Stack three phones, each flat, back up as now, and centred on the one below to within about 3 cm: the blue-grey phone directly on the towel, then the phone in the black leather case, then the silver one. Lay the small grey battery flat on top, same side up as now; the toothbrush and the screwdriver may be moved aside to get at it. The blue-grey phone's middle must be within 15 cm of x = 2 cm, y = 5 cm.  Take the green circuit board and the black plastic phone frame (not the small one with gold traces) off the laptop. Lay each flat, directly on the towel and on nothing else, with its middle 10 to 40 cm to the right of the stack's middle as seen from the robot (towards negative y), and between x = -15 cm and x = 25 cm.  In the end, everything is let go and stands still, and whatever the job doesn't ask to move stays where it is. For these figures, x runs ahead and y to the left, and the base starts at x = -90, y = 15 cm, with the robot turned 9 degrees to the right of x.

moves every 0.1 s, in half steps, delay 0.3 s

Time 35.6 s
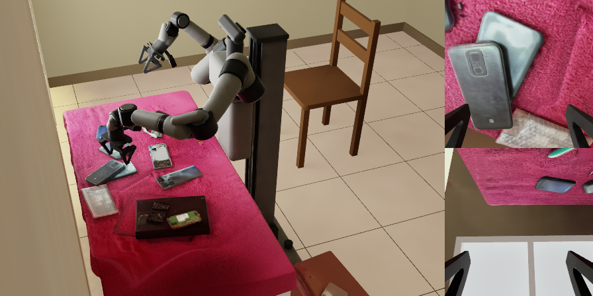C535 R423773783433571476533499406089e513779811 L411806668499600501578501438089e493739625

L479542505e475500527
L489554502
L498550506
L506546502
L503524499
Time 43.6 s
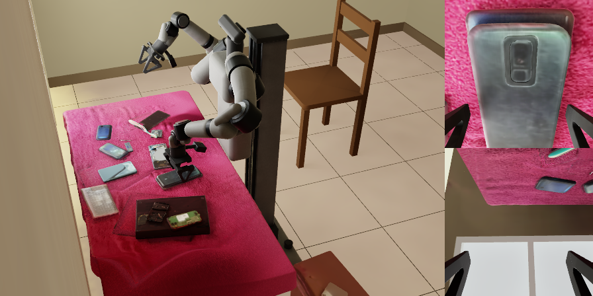C535 R423773783433571476533499406089e513779811 L469823665501600501549501413089e527725615

L451456502
L412474509
L388486516
L369492524497504501500
L372494531500506500500
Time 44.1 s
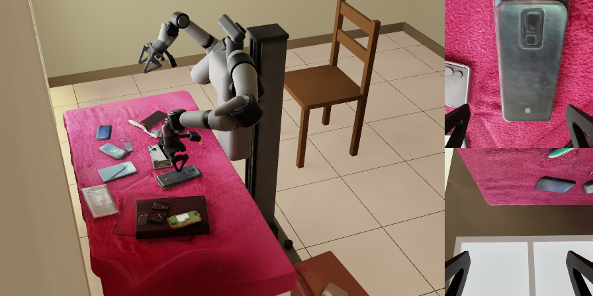C535 R423773783433571476533499406089e513779811 L462811665500600501549500413089e525721617

L370492533
L372492531
L391494527
L408496527500504500500
L435506522
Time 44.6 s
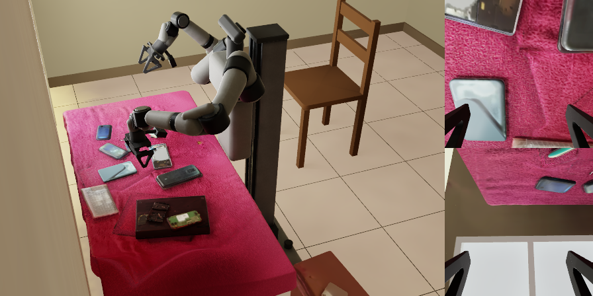C535 R423773783433571476533499406089e513779811 L430809669499600500549500413089e501731621

L452516515
L475540506
L485556499
L496550501
L499538504
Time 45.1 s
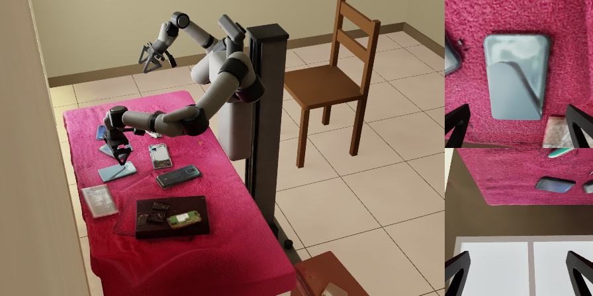C535 R423773783433571476533499406089e513779811 L411811673500600500547500412089e486739631

L497516503
L498504499
hold
hold
hold
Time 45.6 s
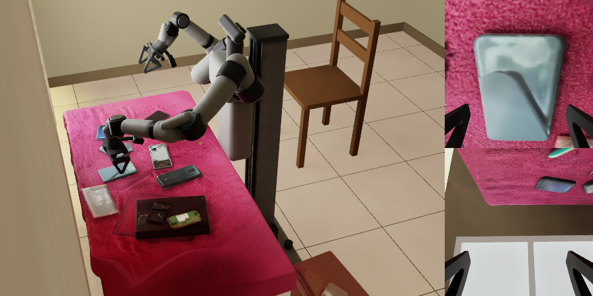C535 R423773783433571476533499406089e513779811 L410820674500600500548500412089e484745633

hold
L497508497
L497518497
L499522497
L501520503
L501518504
L501518503
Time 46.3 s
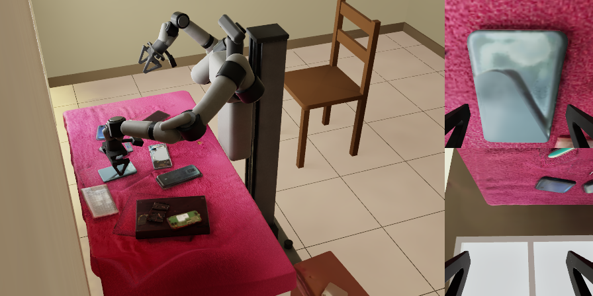C535 R423773783433571476533499406089e513779811 L409822673499600499547500412089e484745633

L501512503
L502504501
L499498502500502500460
L499498502500502500460
L499498502500500500460
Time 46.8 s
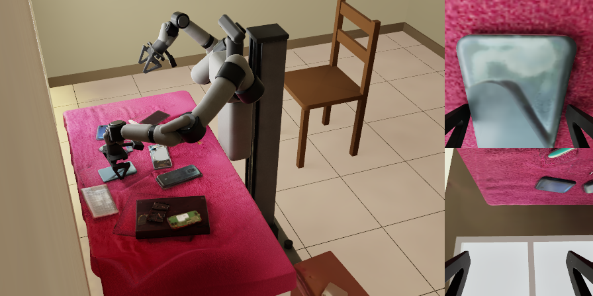C535 R423773783433571476533499406089e513779811 L410826673499600500548500412089e484748634

L499498502500500500460
L499498502500500500460
hold
hold
hold
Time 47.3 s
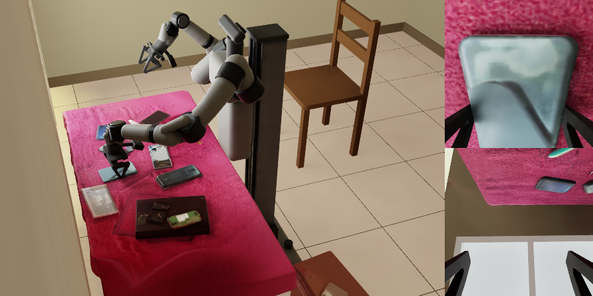C535 R423773783433571476533499406089e513779811 L410826673499600500547500412080e484747633

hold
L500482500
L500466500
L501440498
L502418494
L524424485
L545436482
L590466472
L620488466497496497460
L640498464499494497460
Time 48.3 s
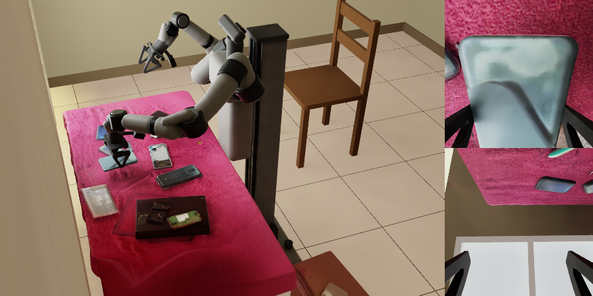C535 R423773783433571476533499406089e513779811 L412813675499600501546502411074e488740630

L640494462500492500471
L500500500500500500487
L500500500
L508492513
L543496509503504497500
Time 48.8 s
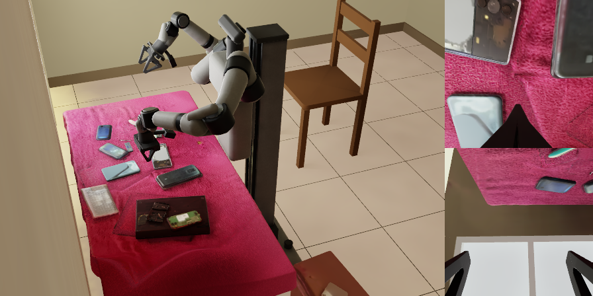C535 R423773783433571476533499406089e513779811 L440812670501600500546500411000e507730619

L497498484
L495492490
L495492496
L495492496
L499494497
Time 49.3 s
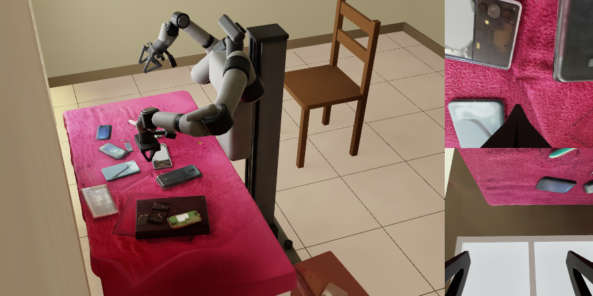C535 R424773784433571476533499406089e513779811 L441813672501600500545500411000e506730619

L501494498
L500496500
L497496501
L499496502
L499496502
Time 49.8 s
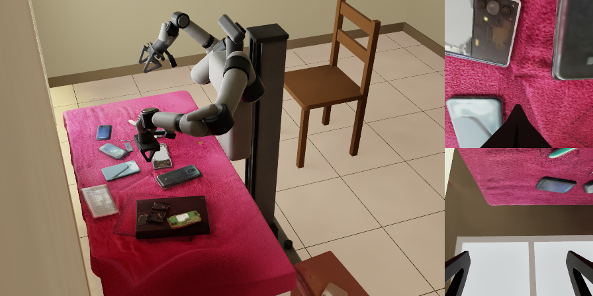C535 R424773784433571476533499406089e513779811 L441812671501600500546500411000e506730619

hold
L482498504500502500540
L464498506500502500540
L441498511500502500540
L435502516498502499540
L428504517498502499540
L430504518499504497535
L437506516499504497518
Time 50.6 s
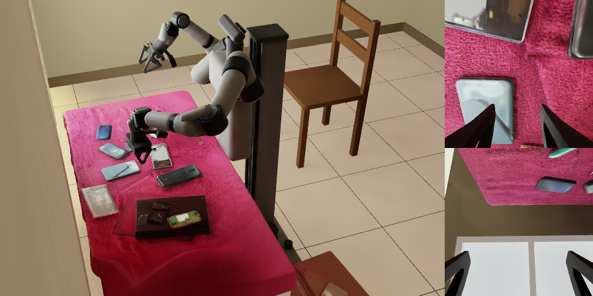C535 R423773784433571476533499406089e513779811 L431811672499600501547501412049e500733621

L444510514498504499507
L466528512
L483544505
L499548502
L502542501
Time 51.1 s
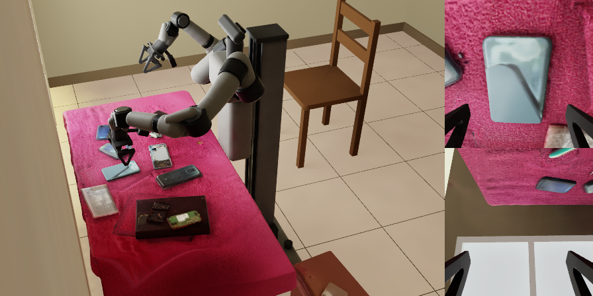C535 R423773784433571476533499406089e513779811 L414812675498600501546502411089e488739629

L504524501
L504510501
L504504501
L502504501
L502504501
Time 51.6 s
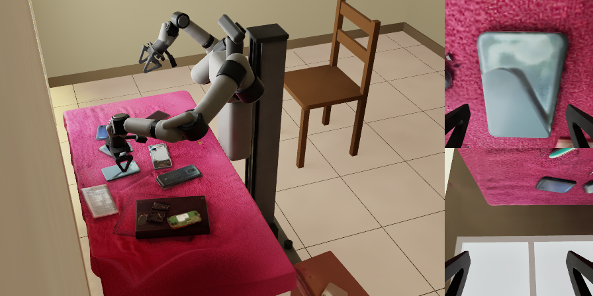C535 R423773784433571476533499406089e513779811 L413819675499600501546501411089e486744631

L503504499
L504504499
L503502499
hold
hold
hold
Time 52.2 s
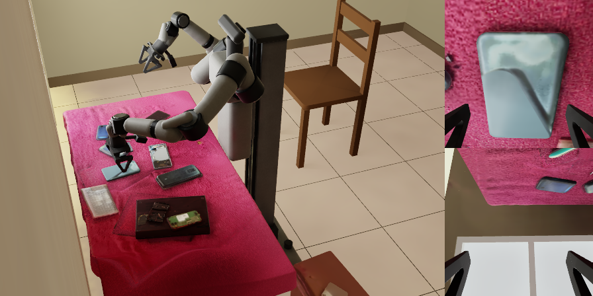C535 R423773784433571476533499406089e513779811 L413820675499600500545501411089e486744631

L505502493501498498500
L507506486501496498500
L506512487
L503516491
L501518496
L499518496
L500516500
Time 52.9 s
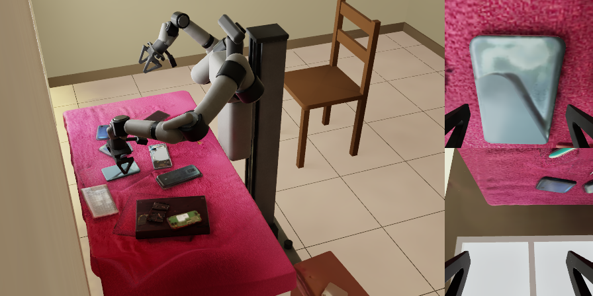C535 R423773784433571476533499406089e513779811 L413822674500600501546501411089e486745631

L499514502
L499512502
L502512501
L503506497498498499460
L499500496498498499460
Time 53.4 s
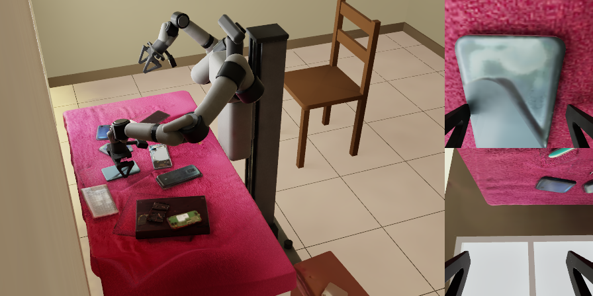C535 R423773783433571476533499406089e513779811 L413825673499600500546500411089e486746631

L501500496498498499460
L501500496500498500460
L501500498500498500460
hold
hold
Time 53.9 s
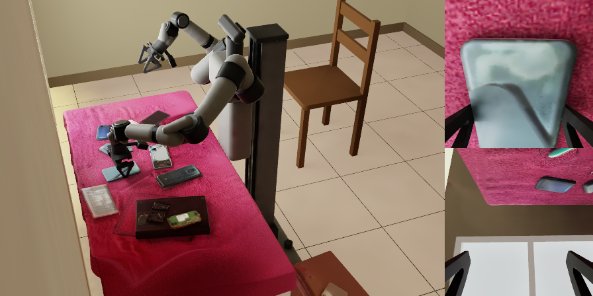C535 R423773783433571476533499406089e513779811 L414826674499600501547501411080e486747631

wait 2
L502484501
L503468499
L503442499
L497418497
L515418495
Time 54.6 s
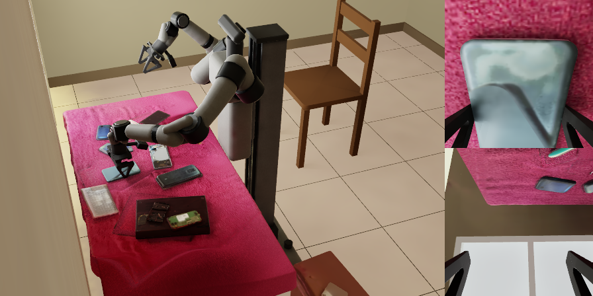C535 R423773783433571476533499406089e513779811 L413826673499600500547501412080e486747631

L534428489
L576454478
L609480473498498499490
L630490469500496500490
L630488467499494502490
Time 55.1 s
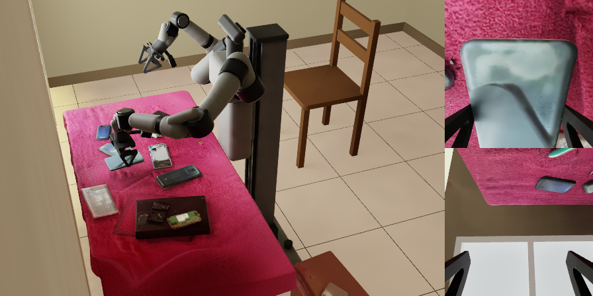C535 R423773783433571476533499406089e513779811 L420812673499600501547501412080e493737626

L622484467e616454466
L617486469e615456479
L600492474501496503490
L585494477
L546498482
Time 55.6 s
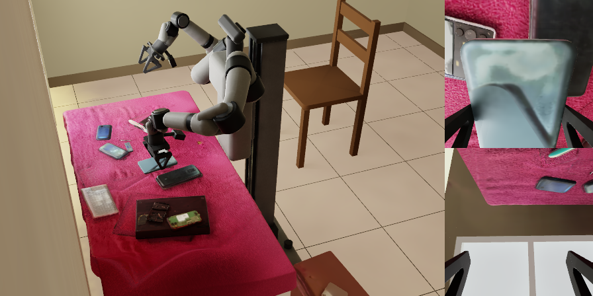C535 R423773783433571476533499406089e513779811 L450812668501600499548499412080e515727617

L529506489
L516520497
L508524503
L499512502e490494503
Le492488506
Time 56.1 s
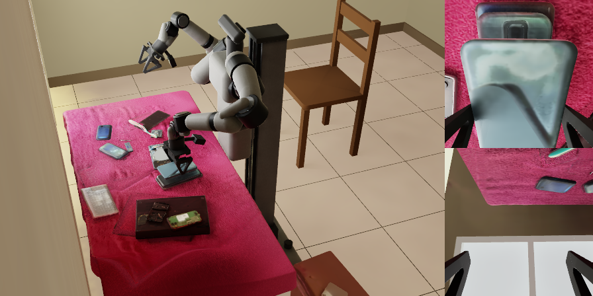C535 R423773783433571476533499406089e513779811 L469814663500600499550499413080e532721616

L487488500
L487488502
L491490501
L490490503
L491490501
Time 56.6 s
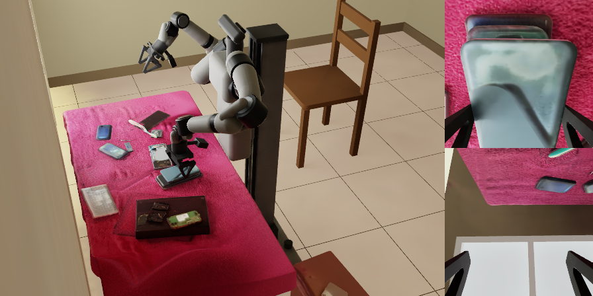C535 R423773783433571476533499406089e513779811 L471818663501600499549499413080e531721616

L496494501
L498496499
hold
hold
L499510502
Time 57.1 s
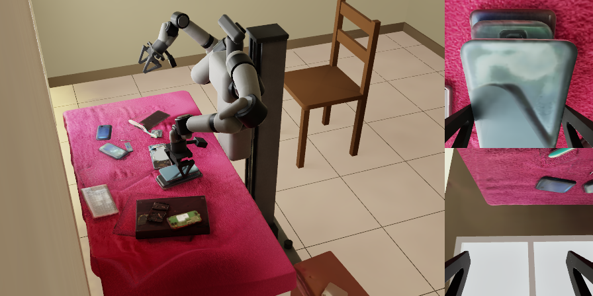C535 R423773783433571476533499406089e513779811 L470817663500600500550500413080e531721616

L499524502
L501528503
L504526501
L508516503501500498514
L506508502499500497512
L506502502498500499511
L506502502
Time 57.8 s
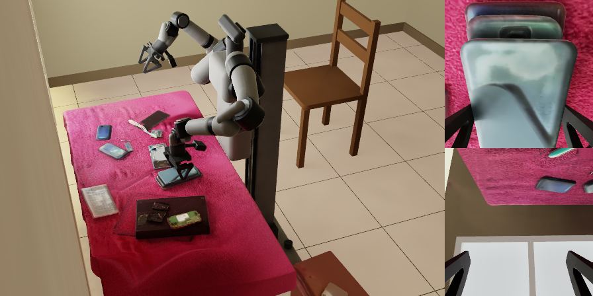C535 R423773783433571476533499406089e513779811 L469821663499600500550501413080e529723616

L506502500
L507504498
L504502499
hold
hold
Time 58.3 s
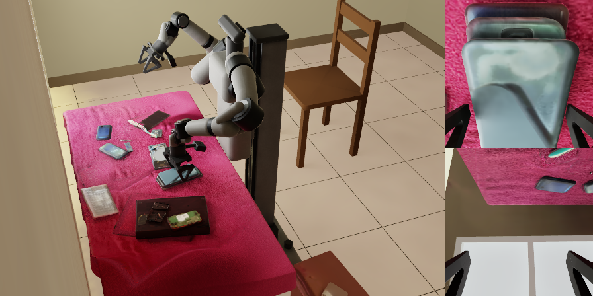C535 R423773783433571476533499406089e513779811 L469822664499600500550501413089e529724615

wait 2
L502482501
L502468501
L498446499
L498434493
L496430475
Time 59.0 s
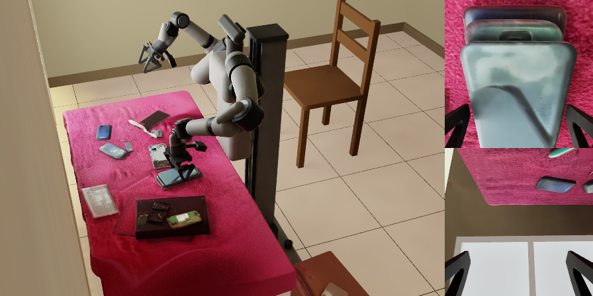C535 R423773783433571476533499406089e513779811 L469822664499600499550500413089e529724616

L502436458
L507454420500500500500
L510468393
L512478369499498502500
L517476368
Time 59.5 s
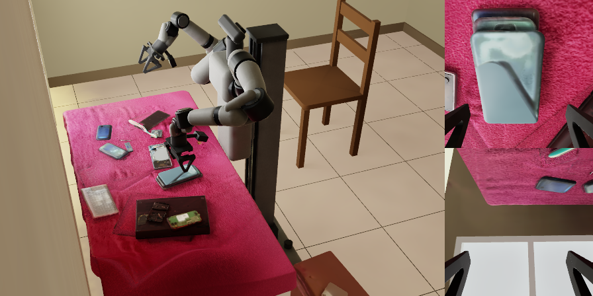C535 R423773783433571476533499406089e513779811 L471808659500600500548500412089e537716618

L516476364501500503500
L516476364
L517478373502500501500
L519480379502502501500
L516486402
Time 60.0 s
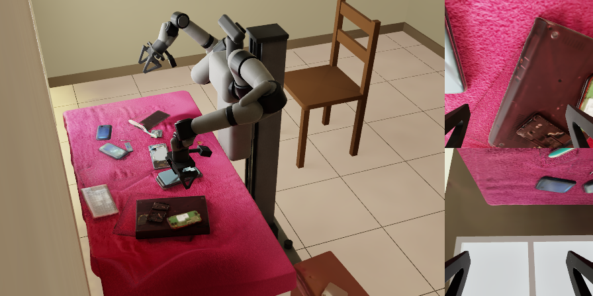C535 R423773783433571476533499406089e513779811 L475803632500600499546499411089e546711620

L514490418500500500500
L510502446
L506512460
L504536482
L498552493
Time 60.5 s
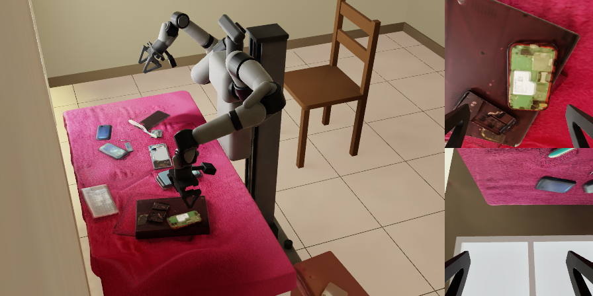C535 R423773783433571476533499406089e513779811 L479800602500600498544498410089e545712619

L497548501
L499536504
L501516503
hold
hold
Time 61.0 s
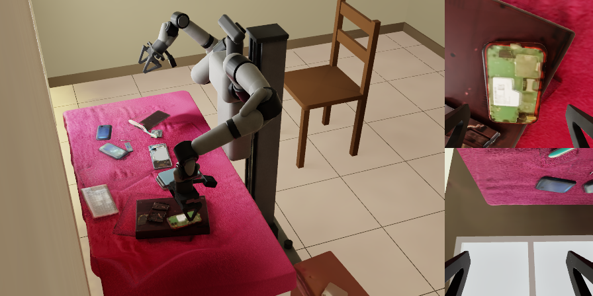C535 R423773783433571476533499406089e513779811 L479809598500600498544498410089e542715617

hold
L498496499
hold
hold
hold
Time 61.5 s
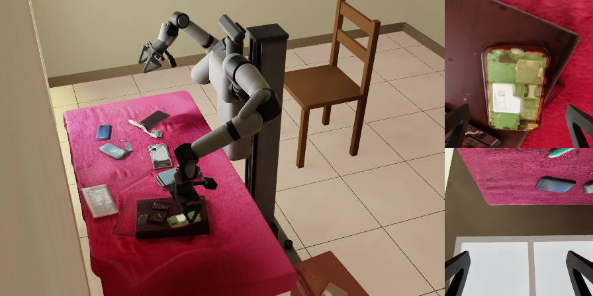C535 R423773783433571476533499406089e513779811 L479811598500600499544499410089e542716617

hold
L496508499502502501500
L494516500
L495522502
L493516502
L496516499
L498518499
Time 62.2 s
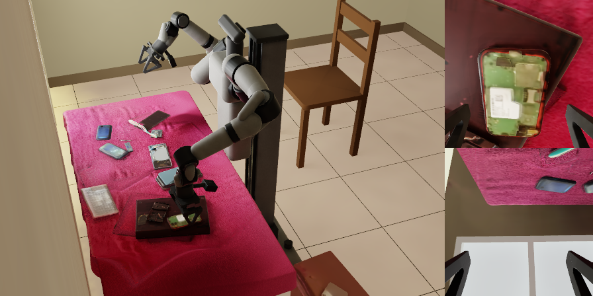C535 R423773783433571476533499406089e513779811 L479814598500600500544500410089e541717616

L498518499
L498516499
L500508500
hold
L499498502500500500460
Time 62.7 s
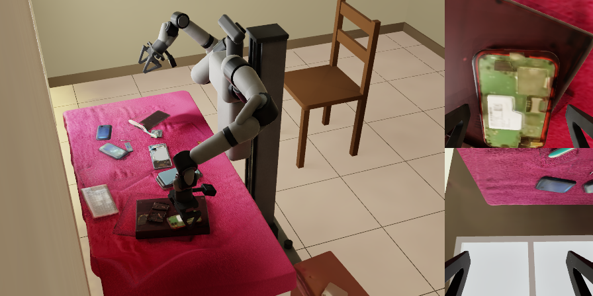C535 R423773783433571476533499406089e513779811 L478818598500600500544500410089e539719615

L499498502500500500460
L499498502500500500460
L499498502500500500460
L500498500500500500460
L500498500500500500460
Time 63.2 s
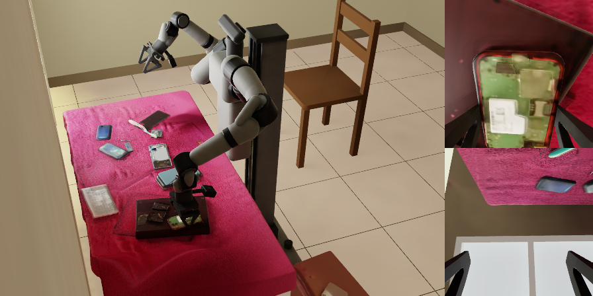C535 R423773783433571476533499406089e513779811 L478819598500600500544500410066e539719615

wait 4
L500484500
L500468500
L499444502
L500430500
L499440521497502501490
L498456542497504501490
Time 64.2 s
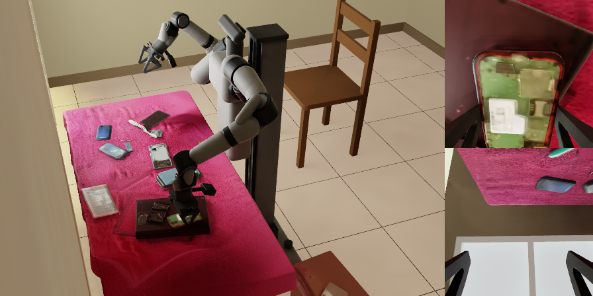C535 R423773783433571476533499406089e513779811 L478817598500600501544501410066e539719615

L498478584500508500490
L501494606498508499490
L495498628499510502490
L493496629499510502490
L497498630497510501490
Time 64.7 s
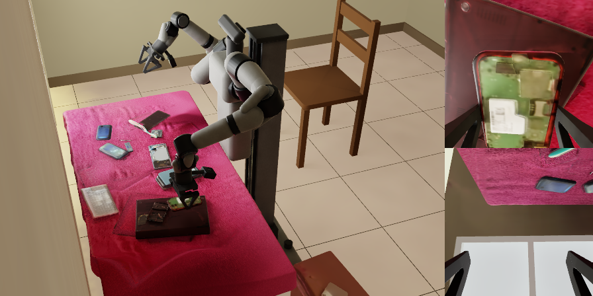C535 R423773783433571476533499406089e513779811 L478807611500600500540500408066e544713618

L496500632498510499490
L493500640500512500490
L492500637499512502490
L495500640500512500490
L495502640500512500490
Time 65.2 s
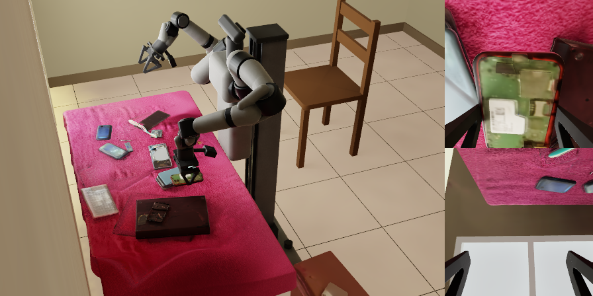C535 R423773783433571476533499406089e513779811 L478809644500600499533500405066e544713619

L496504643503512499490
L501504647503514499490
L500502632503514499490
L502502620503514499490
L502510592501510498490e406530526
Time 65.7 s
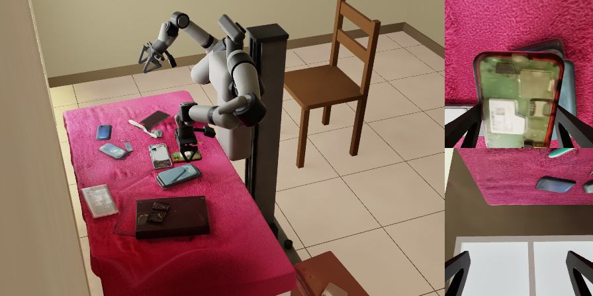C535 R423773783433571476533499406089e513779811 L475810679499600499525499403066e528721617

L503516571501508498490e419520531
L496528541
L494536530
L500538517
L497532509
